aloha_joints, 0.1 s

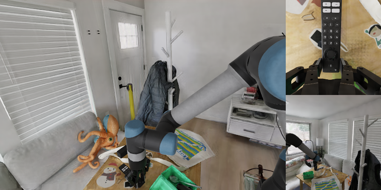R joints -171 -65 109 -135 -90 22, 536 216 40, 1 0 -100, -23 -97 0, 34. Camera 268 563 624, 50 -79 -36, -86 -51 -6
[-2.991, -1.136, 1.906, -2.349, -1.573, 0.383, 0.40]

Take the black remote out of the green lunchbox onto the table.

[-2.991, -1.112, 1.916, -2.374, -1.572, 0.383, 0.00]
